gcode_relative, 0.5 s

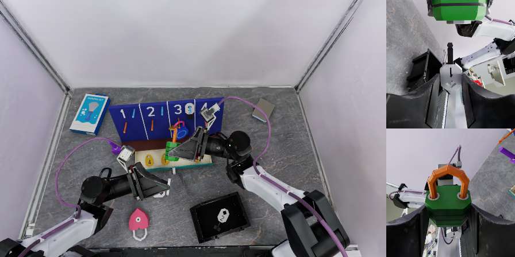R 308 24 259, 19 98 10, 45 1 -89, 58. L 219 53 203, 30 -95 8, -46 -7 89, 33. Camera 56 -23 877, 47 -2 -88, -2 -100 1

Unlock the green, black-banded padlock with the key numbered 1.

T1 G91 G1 X0.7 Y0.4 Z0.6 A0.4 B-0.5 C0.1 S16.3
T2 G91 G1 X0.2 Y0.3 Z-0.1 A0.2 B-0.1 C0.0 S0.0
